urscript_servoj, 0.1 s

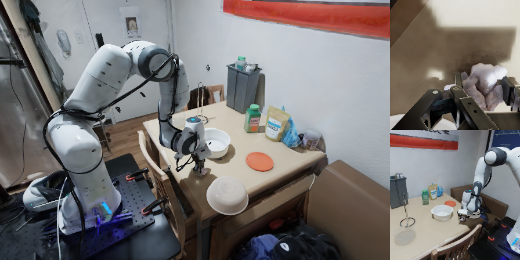R joints 8 42 -6 -134 -17 181 69, 488 25 19, 9 -5 -99, 76 64 4, 48. Camera 56 -615 847, 43 70 -58, 85 -53 0
servoj([0.1347, 0.7314, -0.1092, -2.3467, -0.2993, 3.1655, 1.2080])
rq_move(116)

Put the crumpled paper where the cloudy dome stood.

servoj([0.1395, 0.7372, -0.1121, -2.3400, -0.2967, 3.1639, 1.2122])
rq_move(232)
